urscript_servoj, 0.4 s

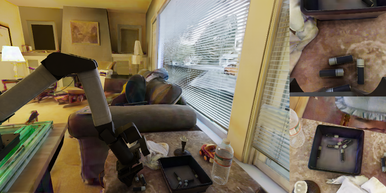R joints -2 143 66 15 0 5, 421 -10 17, 47 -2 -88, -10 -99 -3, 50. Camera 347 -487 500, 27 93 -26, 96 -27 3
servoj([-0.0299, 2.5039, 1.1575, 0.2669, 0.0053, 0.0820])
rq_move(84)

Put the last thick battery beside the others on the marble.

servoj([-0.0204, 2.5009, 1.1394, 0.2740, 0.0158, 0.0875])
rq_move(35)
